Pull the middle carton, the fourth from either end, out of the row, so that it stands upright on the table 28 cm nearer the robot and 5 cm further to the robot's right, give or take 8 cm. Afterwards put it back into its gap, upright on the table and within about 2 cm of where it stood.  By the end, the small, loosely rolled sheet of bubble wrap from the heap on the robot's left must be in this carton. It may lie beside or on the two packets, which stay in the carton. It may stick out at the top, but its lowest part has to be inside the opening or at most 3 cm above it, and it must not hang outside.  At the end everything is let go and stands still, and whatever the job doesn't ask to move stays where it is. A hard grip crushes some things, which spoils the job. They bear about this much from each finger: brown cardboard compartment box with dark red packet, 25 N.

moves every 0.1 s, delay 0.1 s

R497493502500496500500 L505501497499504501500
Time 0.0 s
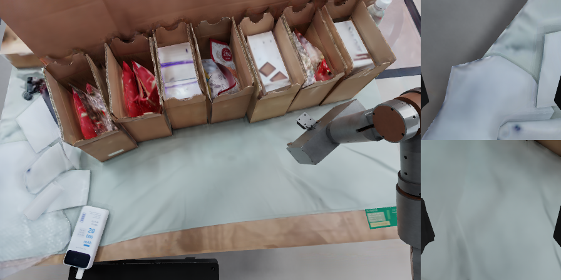C572 R558649302497596526577485562072e596624233 L336647301500596528575481564072e367629232

R496486503500493500500 L511501497499507501500
R489472507499487501500 L521504492497513502500
R484461510498482502500 L529506488496519503500e490509491
R480458515499479503500 L532506487495522503500e487510490
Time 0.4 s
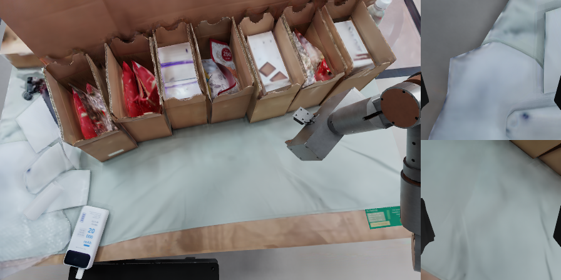C572 R554641304491597523565488575072e596619240 L342649298502597524585486551072e367630230

R476460516499477503500e500466538 L531507486495523503500
R472465518499477502500e496465538 L534507486495522503500
R471468520499478501500 L534507485495522503500
R465474521498478502500 L534506486495523503500e492505497
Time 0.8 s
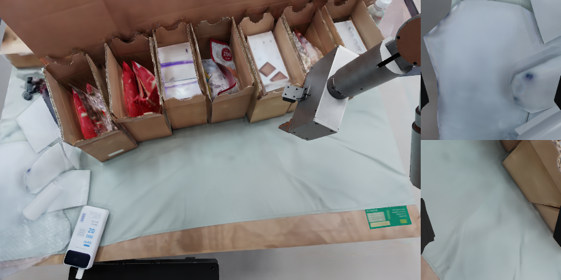C572 R542626310481597515535493593072e593606256 L356652291504599514598493521072e364633226

R461478522498477503500 L534507486495523503500e489504499
R458484523498477503500e473471529 L533507486495523504500
R456488524498477503500e470470528 L534506486495523503500
R458490523498478502500 L534506487495523503500
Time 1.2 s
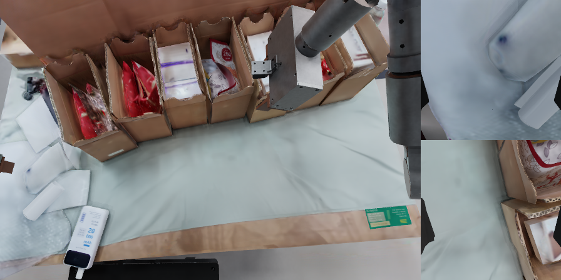C572 R525618319474596502500498600072e581595269 L370655284502600504599499486072e362634225

R458490522498480502500 L534507486495522503500e495500506
R470493517499486502500 L534506487495522503500e492499509
R481495511499491501500 L530506488495521503500
R492498505499496500500 L524504492497515502500
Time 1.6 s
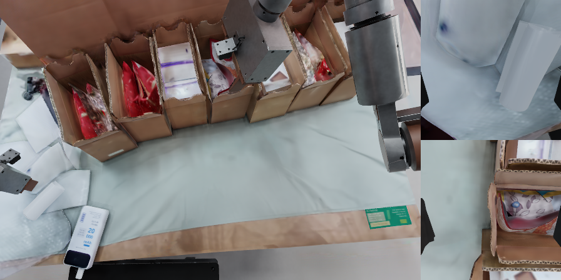C572 R509615327471596492473500596072e567585277 L383659278497600494588500453072e361634226

R498499502 L517502495499510501500
R501500501 L509500499500505500500e492499508
L504498501e491499508
L501498503
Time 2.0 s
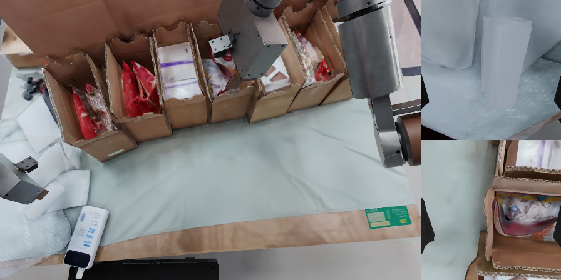C572 R508615327472595491470500595072e565583278 L389661275494599491581499442072e361634228

R502501500 L503499503
L503498502
L502498502
L502499502
hold
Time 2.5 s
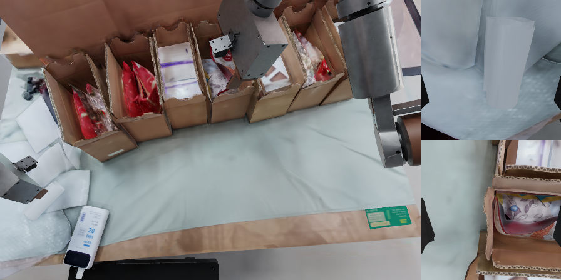C572 R508615328472596491471500596072e565583278 L389660275494599491581500442072e360633229

hold
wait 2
R505506501501500497490 L501502499499500501500
R509511502502500494490 L502504498498500503500
R514517503503500490479 L503507496497500507500
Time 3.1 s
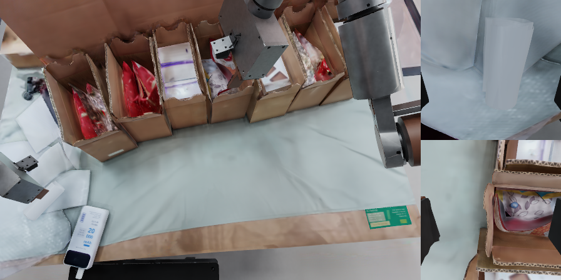C572 R509616328475596492471500596065e565583277 L389661275493599490581500442072e361633230

R518521504504500488482 L505509495495501511500e497493516
R519522504504500487477 L506512495494501513493e497490521
R520523504503500487481 L503513497494501514493
R514523503502500491487 L503512497495501510495
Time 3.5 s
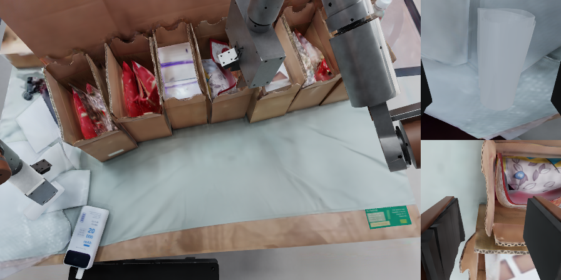C572 R517625330492600498472500596033e567584277 L391665273477596483580509441067e361630235

R508524502502500494491 L503510498497501507500
R504525500501499497500 L501512499499500504500e491496511
R501524499 L501514499e484498511
R500521499 L498511501
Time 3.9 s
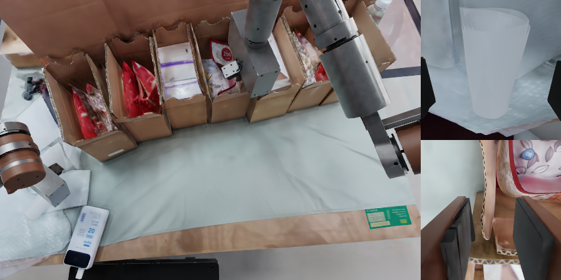C572 R520635331499600500471499596023e567588275 L392670272469593479579513440064e362628238

R500518499 L498509501
R500509499 L499505500
R500502499 Le494498505
Le495498505
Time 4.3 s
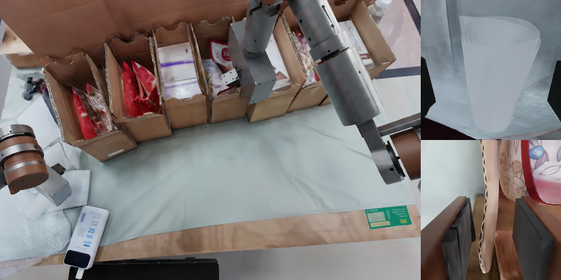C572 R520641331500600500471500596023e568590274 L392673272469593479579513440064e360628239

hold
hold
hold
hold
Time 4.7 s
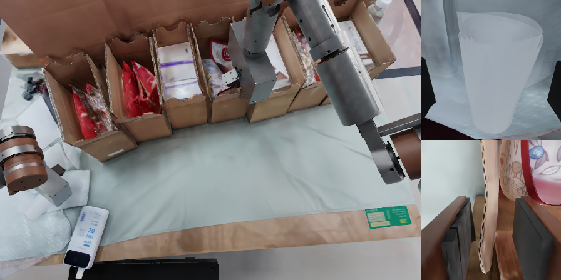C572 R520641331500600500471500596023e568590274 L392673272468592479579514440064e359628240

hold
R500500500500500500490 L499504499500500500486
R500500500500500500490 L498507498500500500486
R500500500500500500489 L499504499500500500467
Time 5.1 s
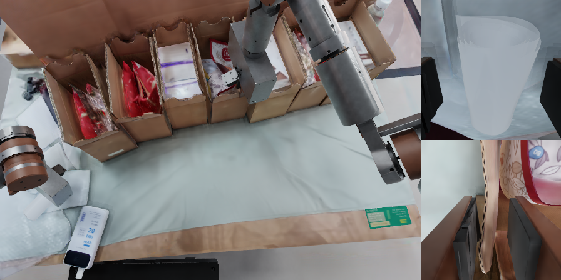C572 R520641331500600500471500596015e568590274 L392674272469593479579513440054e358628240

R500500500500500500491 L500501499500500500470e494499504
L500500500500500500489e495498505
L499500500500501500494
L500500500500500500494
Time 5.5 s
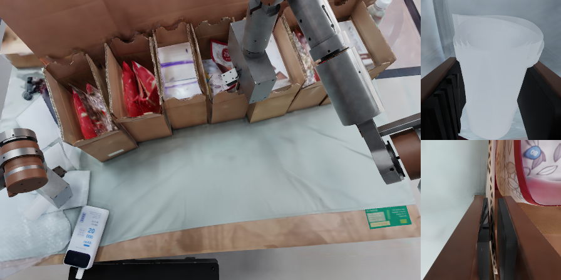C572 R520640331499600501471499596004e568590274 L392675271468593479579513440029e357628240

L500500500500500500494
R501496496 L501492500501502497504
R502491492 L503483501502504494500
R504494478 L508471503504507491500
R507499465 L512463503505508488500e487493514
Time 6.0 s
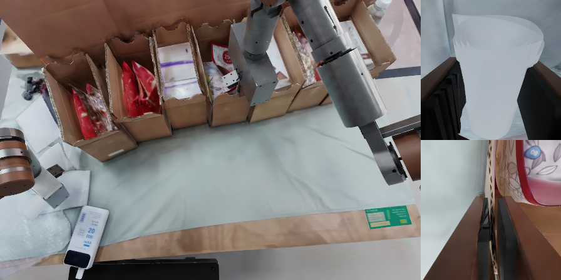C572 R521639327500600500471500596004e570592273 L393670272474595483577510437029e355628241

R510502456 L524458505506510485500e490488519
R511501451 L532454507507513483500
R512502447 L540453507508514481500
R512502445 L544453507508514480500
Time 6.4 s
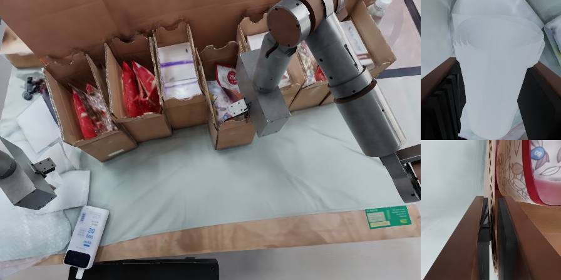C572 R524638308500600501471499596004e580599266 L404652274494600495567500426029e354624247

R511502444500501500500 L548455506508514480500e501481522
R509501444 L550457505508514480500e499480523
R500501448499505500500e515505488 L550461505508514481500
R492502452499510500500e506502494 L555463504508513481500
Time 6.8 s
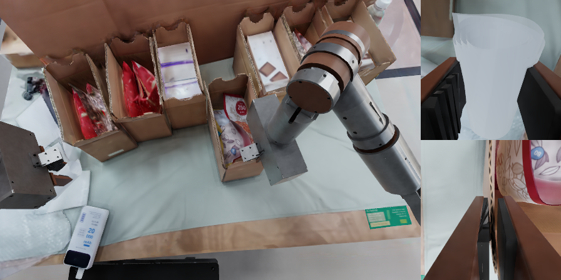C572 R528639285500600500474500597004e588605258 L425634277525597505548492413029e356617254

R488500459500511500500 L558466502508513481500
R486500463500510500500 L559469501507514481500
R489503475500507500500e497499502 L559471501507514481500e507491506
R493506486500504500500e506491504 L560471502507513481500e505491507
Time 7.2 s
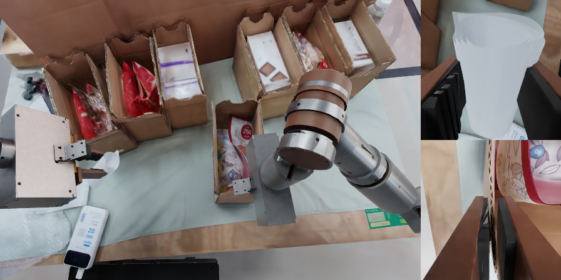C572 R524639268500600500490500600004e587608257 L452619279554584508526492404029e362614255

R499503495 L554475501507512483500
L550477500507511484500
Re509486506 L535484500504508489500
Re511482508 L522490500502505493500e496490510
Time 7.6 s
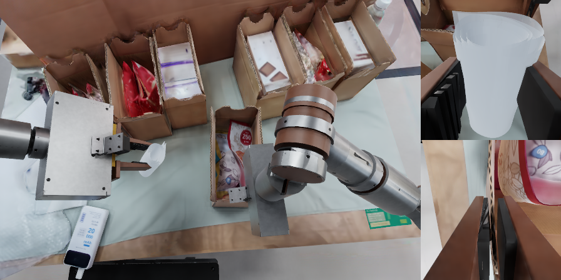C572 R522640265500600500493500600004e588606258 L474609280574567505508498400029e366612256

R502499502 L511495500501502496500e492491511
hold
hold
hold
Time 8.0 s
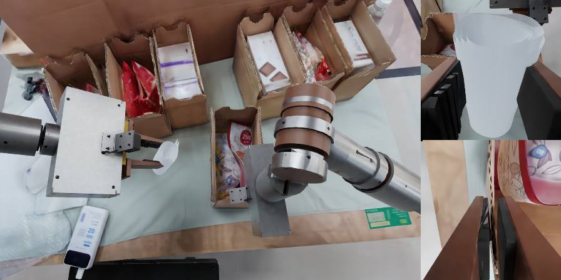C572 R523640265500600500492500600004e590603259 L479606280578563503504500400029e365610258

hold
hold
hold
hold
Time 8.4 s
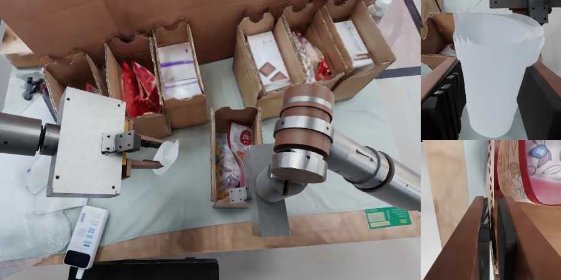C572 R523640265500600500492500600004e591602259 L479606280578563503504500400029e365610258

hold
hold
R500500499500500500516 L507501500
R500500498500500500516 L514501500
R500492499500500500505 L522501499e510488506
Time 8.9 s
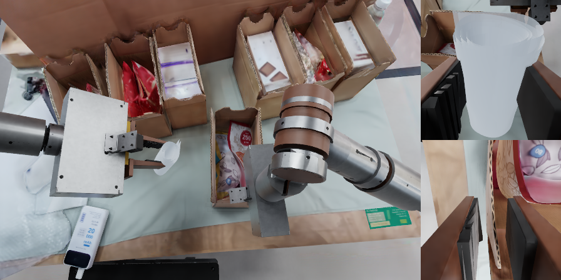C572 R523640265500600500493500600017e591601260 L480607280577564503505499400029e366609259

R500484500e503480512 L526502499e512486507
R500471501e502470519 L526503500
R502461502 L527502499
R509465512501499505500 L527502499
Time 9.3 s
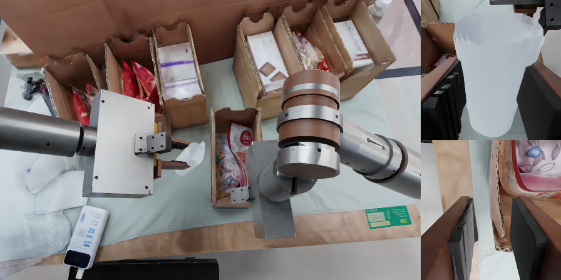C572 R523631265500600499493501600020e593594263 L491608280577564503505499400029e372605260

R518473522500499511500e546469490 L527502499e517485503
R530485530499501513500e566471472 L527502499e516483504
R536493534499502515500 L526502500
R529498525499502511500 L527502499
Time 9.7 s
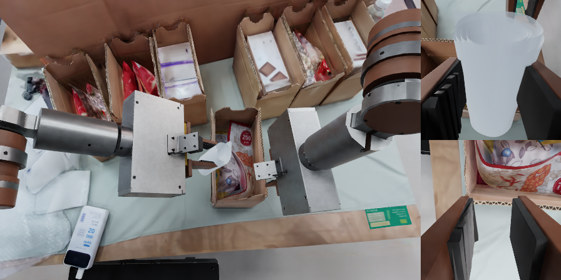C572 R531621275483598499491500600020e608583260 L502609280577564503505499400028e379600260

R521500515499502506500 L527503499
R509500506500500503500 L522512499e513491498
R504501501 L516522499e506497498
L506532500
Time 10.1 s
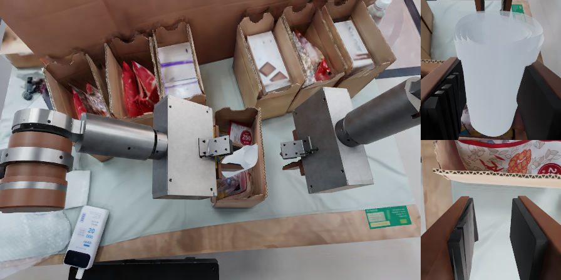C572 R538621281474597498493500600020e620579251 L513613280578563503505499400028e386597258

L502534499
L500537499
L499537500
Re503493500 L499530500
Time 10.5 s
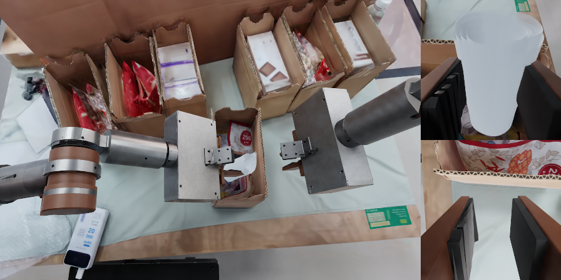C572 R537621281474597498492500600020e620579251 L514627280578563503505499400028e385601256

Re503492500 L499524499
L500519499
L500517500e502509491
L500509500e503506493
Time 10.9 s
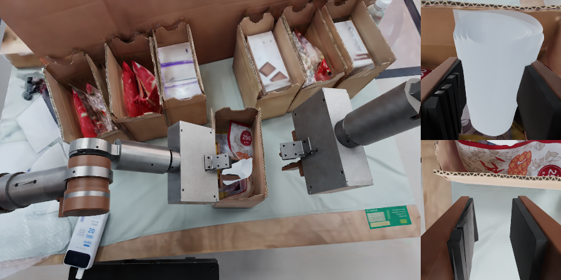C572 R537621281474597498492500600020e621578251 L514637280577563503505499400028e384605253

L500502499
hold
hold
hold
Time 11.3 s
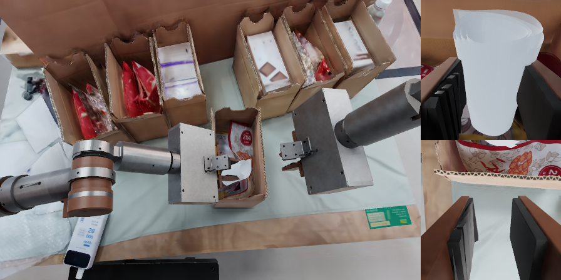C572 R537621280474597498492500600020e621578251 L514638280577563503505499400028e385607252

hold
L500500500500500500526
L500500500500500500526
L500500500500500500509
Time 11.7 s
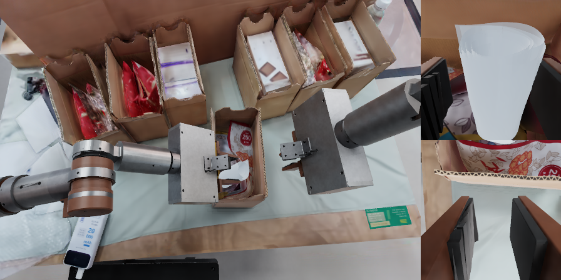C572 R537621280474597498492500600020e621578251 L514638280577563503505499400049e385607252

hold
hold
hold
L498493500
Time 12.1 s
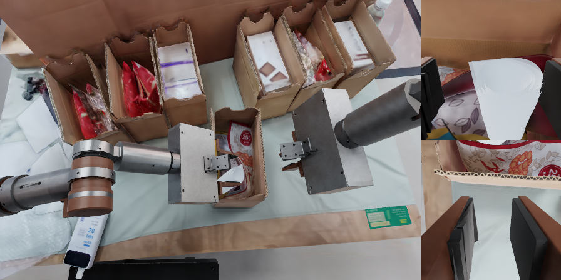C572 R537621280474597498492500600020e621578251 L514638280577563503505499400054e384607252

L496486501
L491476502
L487467504
R495500496500500499500 L477470513501500500504
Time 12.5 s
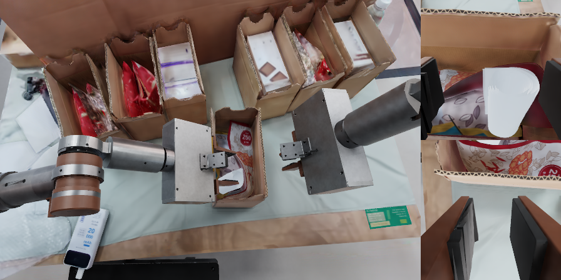C572 R537621280474597498492500600020e620578251 L511631280577563503504499400054e382606254

R490501491500500497500 L467475521
R482503483500500495500 L459483529
R475503478500500494500e472506523 L455486532
R473503477501499494500e467506526 L453488534500500500505
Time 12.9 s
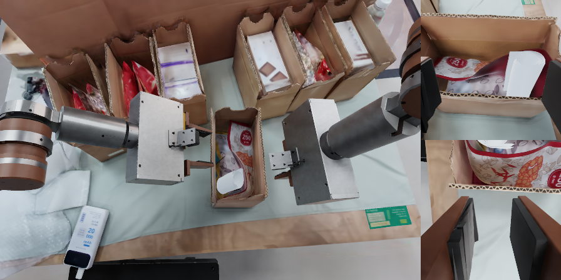C572 R532622275480598498494501600020e614580256 L497621288577563503504500400057e372603261

R473503477501499493500 L453488534500500500505
R478502481501499495500 L457489531
R483501487501498497500 L461490529
R492501494 L472493520
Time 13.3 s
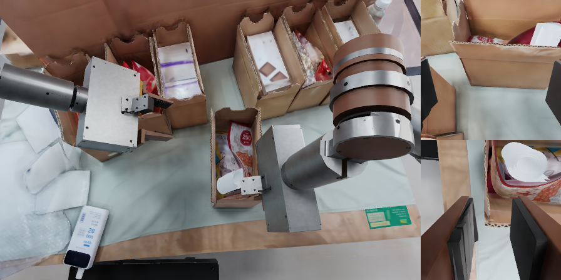C572 R523623266488599499493500600020e602583264 L478616301577563503504500400062e358601267

R497500498e500492503 L482495513
Re504491501 L492498506
L499499502
hold
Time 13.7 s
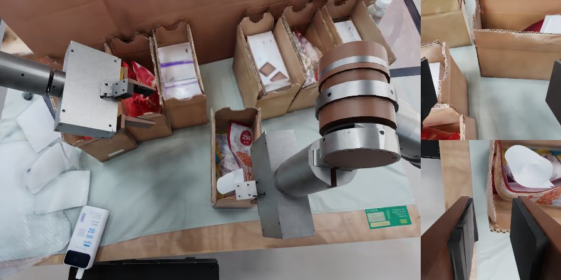C572 R522623265490599500492500600020e599582266 L471615306577563503504500400062e352600268

hold
R501506500500500496500
R502513500500500493500
R501520499500500494500
R501524499500500494500
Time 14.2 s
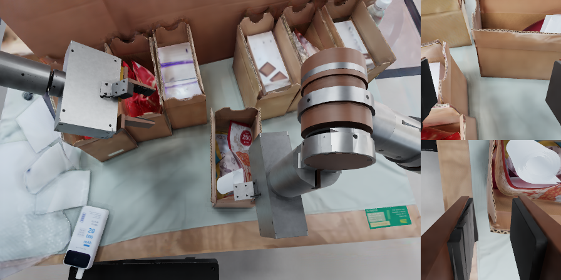C572 R522627265496600500492500600020e597583267 L471615306577563503504500400062e352600268

R501526499500500496500
R500525499e505505495
R501522498e507501495
R501517500
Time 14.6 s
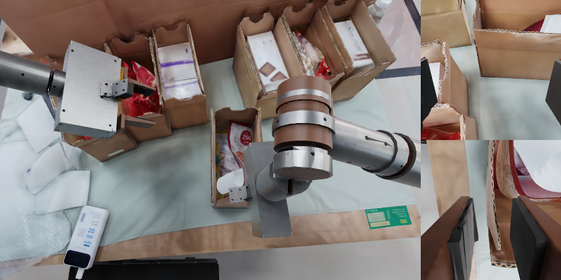C572 R522637265500600500493500600020e596587266 L471615306577563503504500400062e352600268

R500509500500500500486
R501503499500500500486
hold
hold
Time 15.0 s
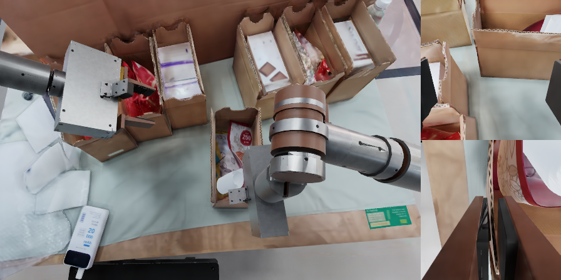C572 R523641265500600500492500600005e597587265 L471615306577563503504500400062e352600268

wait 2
R500494501
R501489502
R511492504500493500500
R521496505500487500500
